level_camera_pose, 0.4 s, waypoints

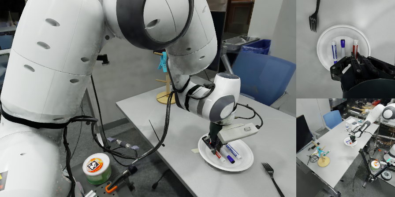R 253 581 520, 1 100 -1, -96 1 -28, 17. Camera 622, -3 51 86, 100 6 0
R563645380501600499404501472017

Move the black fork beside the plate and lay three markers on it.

R565650381500600500404500472000
